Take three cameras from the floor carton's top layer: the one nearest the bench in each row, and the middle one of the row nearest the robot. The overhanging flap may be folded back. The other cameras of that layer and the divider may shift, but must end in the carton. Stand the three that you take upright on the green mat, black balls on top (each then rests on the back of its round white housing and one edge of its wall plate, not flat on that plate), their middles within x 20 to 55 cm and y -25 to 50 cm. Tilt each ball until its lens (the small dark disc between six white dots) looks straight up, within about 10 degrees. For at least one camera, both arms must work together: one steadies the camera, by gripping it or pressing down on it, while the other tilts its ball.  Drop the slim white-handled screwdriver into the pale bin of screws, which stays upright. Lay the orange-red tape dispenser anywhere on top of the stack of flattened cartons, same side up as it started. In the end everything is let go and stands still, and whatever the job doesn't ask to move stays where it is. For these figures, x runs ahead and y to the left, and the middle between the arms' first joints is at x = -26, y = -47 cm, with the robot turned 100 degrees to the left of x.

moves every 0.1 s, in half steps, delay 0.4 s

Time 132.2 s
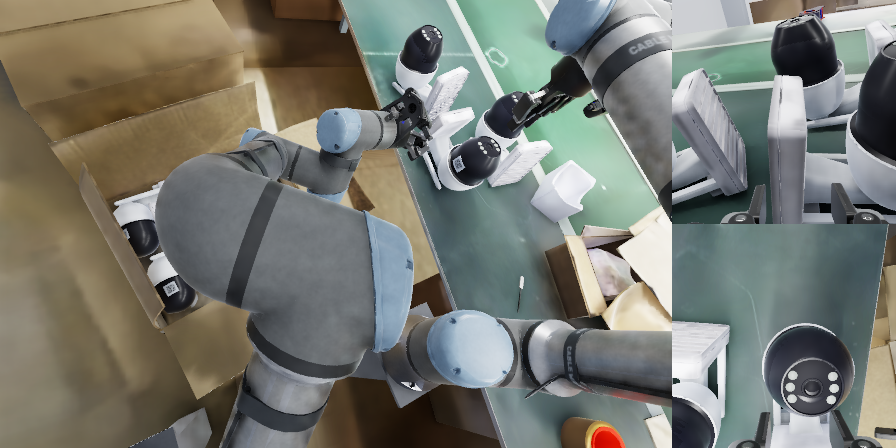C564 R632622362499600500407499464041 L597653381581541543541514410045

R541640295505534513500
R526636296505534513500
R513614328506528511500
R505580380504520507500
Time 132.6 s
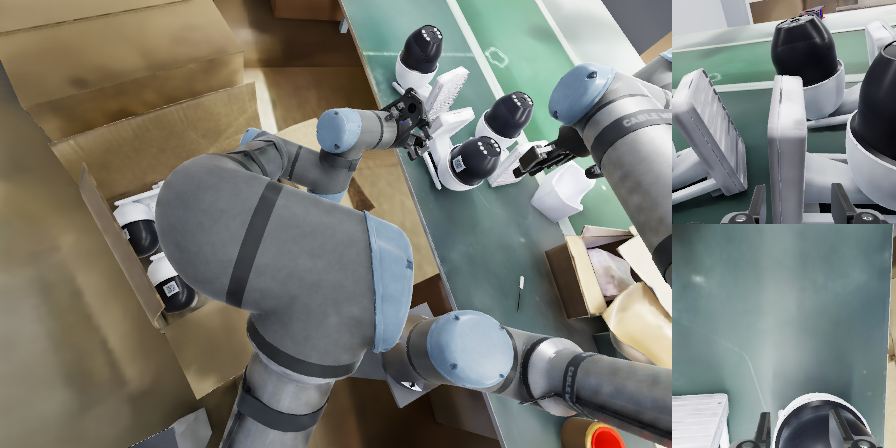C564 R642638340494600501403494478041 L597653381581540543541514410045

R500548428502512504500
R498526462501506502500
R500512482
R501504493
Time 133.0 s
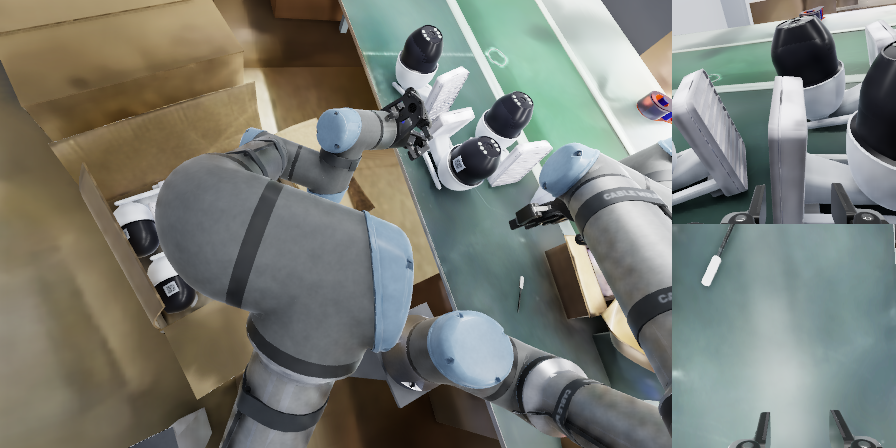C564 R646653317490599504401490490041 L597653381581540543541514410045

hold
hold
hold
hold
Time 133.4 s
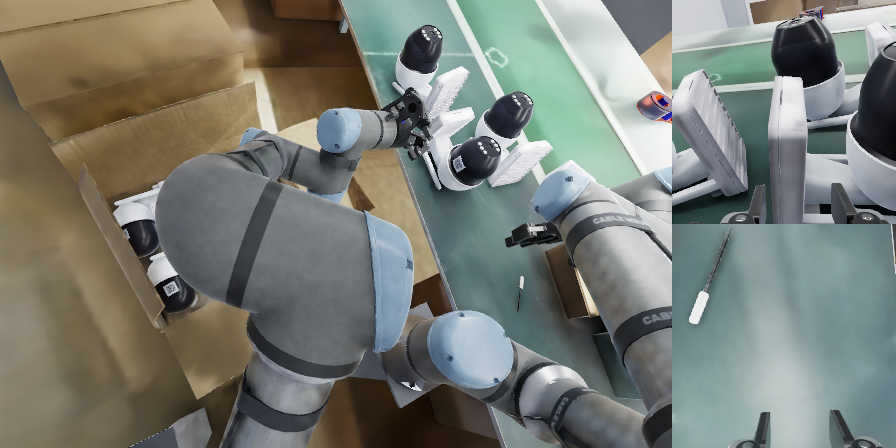C564 R645656313489599505401489493041 L597653381581540543541514410045

hold
R501502502502502499500
R507508501504504500500
R517518502508510498500
R527530499514516497500
R539542497518522495500
R548550493523528492500
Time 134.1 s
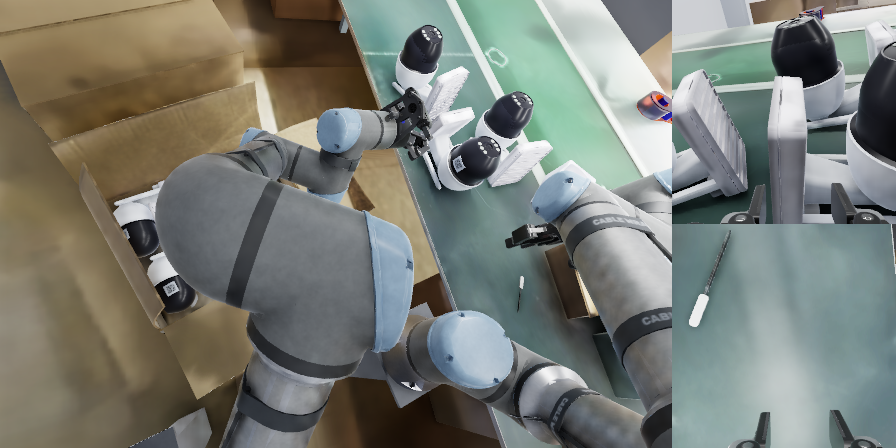C564 R646656313489599506401489493041 L597653381581540543541514410045

R556554486527534490500
R560556477530538489500
R562554467534540487500
R559548458535542486500
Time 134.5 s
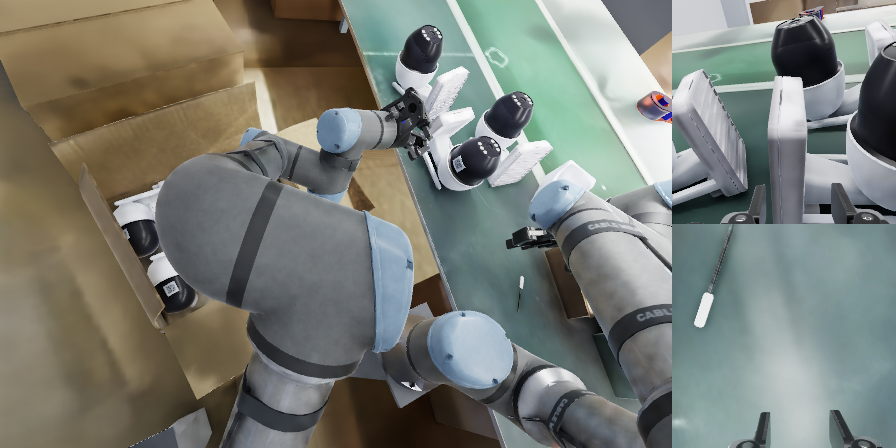C564 R649660313491599512400491499041 L597653381581540543541514410045

R556540448537542485500
R550532440535542484500
R542522437535540484500
R534514435530538484500
